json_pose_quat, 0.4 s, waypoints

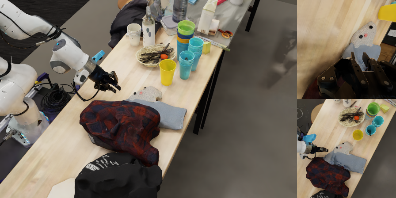R 344 262 95, 62 19 -77, 69 35 64, 28. Camera 821 -487 1118, -24 57 -78, 93 38 0
{"arm": {"position": [0.344, 0.262, 0.095], "rotation": [0.222, 0.509, 0.790, 0.261], "gripper": 0.028}}

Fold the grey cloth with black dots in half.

{"arm": {"position": [0.353, 0.274, 0.061], "rotation": [0.236, 0.582, 0.722, 0.291]}}
